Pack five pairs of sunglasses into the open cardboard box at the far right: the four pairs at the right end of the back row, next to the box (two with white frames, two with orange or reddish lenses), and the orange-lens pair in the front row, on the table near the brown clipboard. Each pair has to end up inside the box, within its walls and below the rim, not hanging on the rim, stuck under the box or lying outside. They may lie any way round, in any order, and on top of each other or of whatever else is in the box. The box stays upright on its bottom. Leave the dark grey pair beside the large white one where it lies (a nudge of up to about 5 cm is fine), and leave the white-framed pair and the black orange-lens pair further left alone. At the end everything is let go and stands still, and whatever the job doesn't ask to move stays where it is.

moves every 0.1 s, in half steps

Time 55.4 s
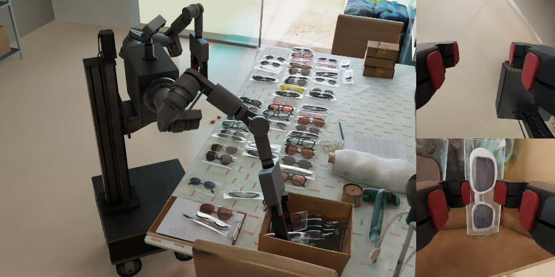C533 R573804548525587458471465411021e487670601 L488812872500600500536500407106e447748895 E460540

hold
hold
R500500500500500500508
hold
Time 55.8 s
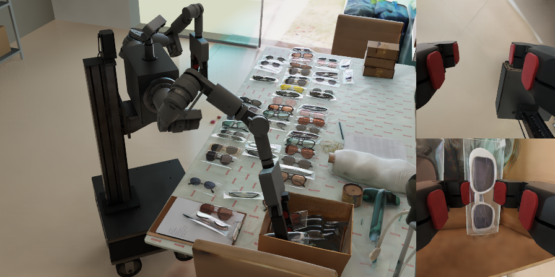C533 R573804548525587458471465411021e487670601 L488812872500600500536500407106e447748895 E460540

hold
R500500500500500500506
hold
hold
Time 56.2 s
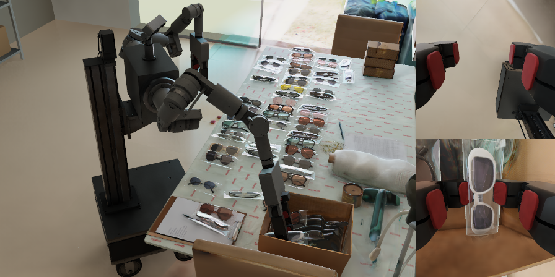C533 R573804548525587458471465411014e487670601 L488812872500600500536500407106e447748895 E460540

hold
R500502500500500500510
hold
hold
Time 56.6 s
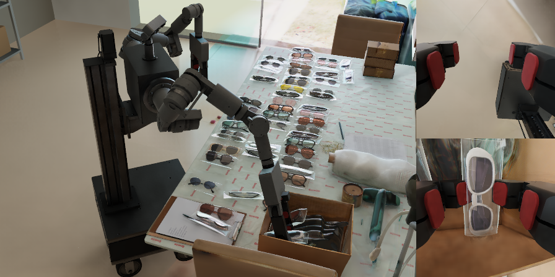C533 R573804548525587458471466411014e487670601 L488812872500600500536500407106e447748895 E460540

R500500500500500500508
hold
R501512504
R504520505
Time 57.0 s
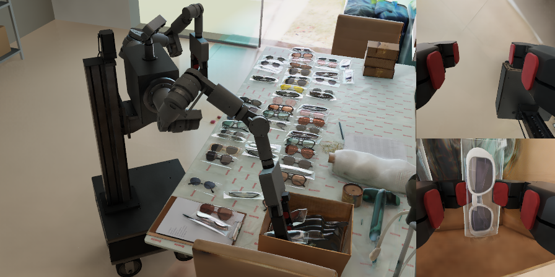C533 R573806549526587458470466411016e487670602 L488812872500600500536500407106e447748895 E460540

R503518503500500500510
R500512500
R500504500500500500522
R500498500500500500531
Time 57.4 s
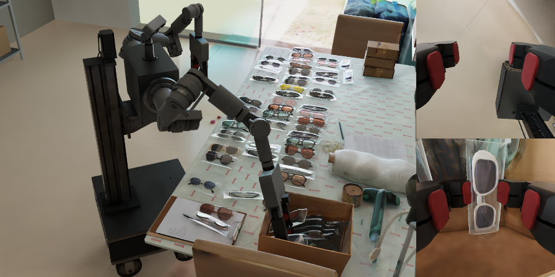C533 R573807549526587458470466411029e489670602 L488812872500600500536500407106e447748895 E460540

R501494502500500500521
R501490502499500498511
R499484503499500498523
R499480503500500500509
